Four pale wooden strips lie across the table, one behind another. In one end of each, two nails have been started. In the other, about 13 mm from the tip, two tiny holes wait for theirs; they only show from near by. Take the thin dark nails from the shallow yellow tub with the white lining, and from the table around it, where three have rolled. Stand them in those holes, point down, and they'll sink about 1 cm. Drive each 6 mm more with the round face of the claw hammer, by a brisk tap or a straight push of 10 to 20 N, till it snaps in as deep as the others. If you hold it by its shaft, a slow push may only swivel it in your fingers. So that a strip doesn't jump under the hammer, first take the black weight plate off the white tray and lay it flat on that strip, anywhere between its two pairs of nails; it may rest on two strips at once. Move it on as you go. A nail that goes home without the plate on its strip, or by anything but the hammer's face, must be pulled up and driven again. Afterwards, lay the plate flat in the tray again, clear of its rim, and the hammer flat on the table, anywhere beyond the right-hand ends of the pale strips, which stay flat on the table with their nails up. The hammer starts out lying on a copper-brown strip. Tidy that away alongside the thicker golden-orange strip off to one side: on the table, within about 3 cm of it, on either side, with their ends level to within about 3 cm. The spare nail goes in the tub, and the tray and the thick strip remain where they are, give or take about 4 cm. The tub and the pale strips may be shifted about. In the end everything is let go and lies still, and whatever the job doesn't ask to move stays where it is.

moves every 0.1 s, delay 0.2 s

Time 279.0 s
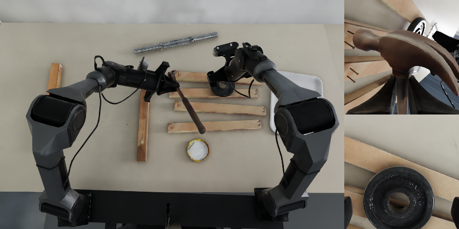C570 R549698357494597523596500529106 L504688344587549507543419539013

L488534495494498508490
L487537494493498509490
L487539493493498509490
L486541493492498510490
L485543492492498511490
L484545492491497511490
L484543492492497510490
L484543492492497510490
L484542492492498510490
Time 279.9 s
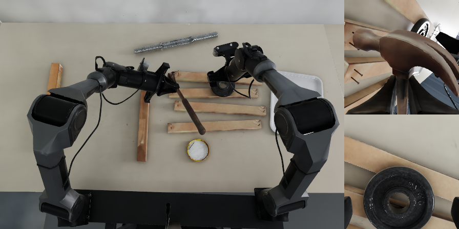C570 R549698357494597523596500529106 L504689343586550507544419540013

L484542492492497510490
L484542492492497510490
L484542492492497510490
L484542492492497510490
L484542492492497510490
L484542492492497510490
L491525495494498506490
L497507498496499501490
L501491501499500497490
L506475503502501493490
L509460505505501490490
L512445506508502486490
L510443515504501492490
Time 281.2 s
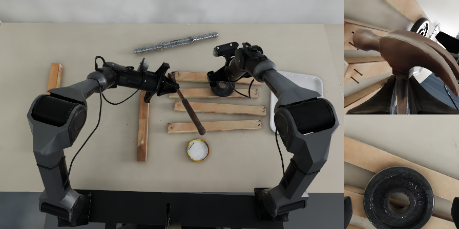C570 R549698357494597523596500529106 L504689343586550507543419540013

L508442524501500498490
L508450534502498499490
L508461534505498497490
L509470530506499495490
